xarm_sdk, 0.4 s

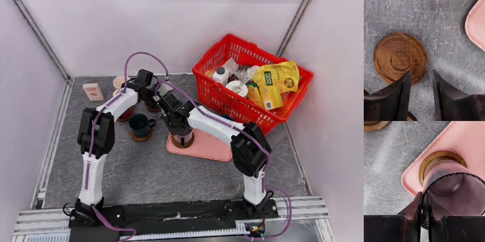R 320 -8 110, 36 23 -90, 53 -85 -1, 5. L 501 68 67, 37 -48 -79, -89 -43 -16, 29. Camera -138 -13 967, 51 -3 -86, -5 -100 1
right.set_servo_cartesian([320.2, -8.1, 109.7, -179.5, -25.2, 31.7])
right.set_gripper_position(54)
left.set_servo_cartesian([500.7, 68.2, 67.5, -168.9, -36.0, -71.1])
left.set_gripper_position(297)

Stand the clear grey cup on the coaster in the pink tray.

right.set_servo_cartesian([320.0, -8.0, 103.9, -180.2, -25.7, 31.1])
right.set_gripper_position(0)
left.set_servo_cartesian([500.7, 68.3, 69.4, -168.4, -36.3, -71.4])
left.set_gripper_position(300)
